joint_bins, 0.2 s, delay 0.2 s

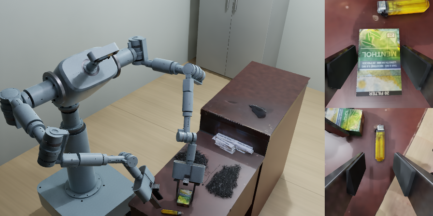R joints 39 82 -21 -76 64 45 50, 744 -61 72, 42 28 -86, 57 -82 0, 45. L joints -53 84 53 -73 -140 16 29, 792 80 23, 23 -45 -87, -88 -47 1, 70. Base. Camera 1507 -864 1374, -56 61 -56, 74 68 0

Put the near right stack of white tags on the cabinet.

128 128 128 128 128 128 128 130 127 128 128 127 128 128 128 224 128 128 128
